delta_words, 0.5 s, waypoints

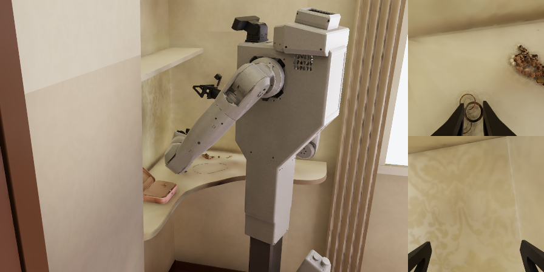R -31 471 2051, -88 -26 39, 34 20 92, 90. L -87 837 2045, 17 63 75, 95 11 -31, 19. Camera 891, 0 34 94, 100 0 0

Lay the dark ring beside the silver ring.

R near 1 tipaway 0 close 1 L left 28 down 40 near 36 tipnear 1 ccw 1 close 5
